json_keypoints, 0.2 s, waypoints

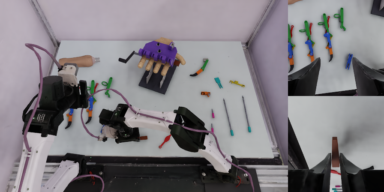R 151 70 30, -1 -4 -100, 99 11 -2, 14. L 239 282 266, 82 -10 -56, -11 -99 2, 59. Camera -174 18 958, 51 2 -86, 2 -100 -1
{"right": {"points": [152.2, 74.8, 149.8, 133.8, 68.4, 30.1, 167.6, 72.3, 29.6]}, "left": {"points": [140.2, 294.5, 332.3, 234.7, 242.8, 266.2, 243.7, 321.4, 265.0]}}

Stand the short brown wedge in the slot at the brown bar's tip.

{"right": {"points": [153.0, 76.2, 170.6, 142.7, 75.1, 50.6, 162.5, 77.4, 50.5]}, "left": {"points": [140.0, 294.5, 332.0, 234.4, 242.3, 265.9, 243.6, 322.0, 264.7]}}
